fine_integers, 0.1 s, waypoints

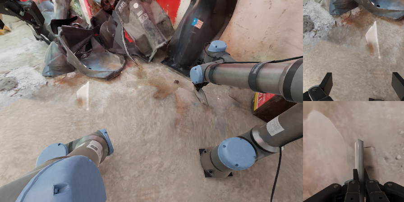R 432 -346 70, -3 -1 -100, 31 -95 0, 7. L 324 388 513, 25 27 -93, 10 -96 -25, 87. Camera -110 6 749, 56 -5 -83, -4 -100 3
43213,-34643,6989,30980,4926,-528,669,32424,38754,51297,-28457,-894,-3857,8683

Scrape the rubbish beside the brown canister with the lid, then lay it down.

44014,-37323,6918,30906,5280,-523,12,32387,38820,51341,-28492,-846,-3802,8756
